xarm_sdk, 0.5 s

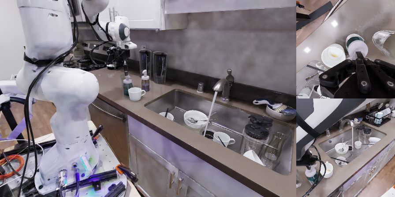R 429 372 165, 0 0 -100, 49 87 0, 0. Camera -22 -492 468, 53 71 -46, 80 -60 -1
arm.set_servo_cartesian([429.0, 371.6, 164.5, -179.9, 0.3, 150.8])
arm.set_gripper_position(0)

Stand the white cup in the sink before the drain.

arm.set_servo_cartesian([421.5, 343.6, 234.7, -180.8, 0.1, 141.4])
arm.set_gripper_position(349)
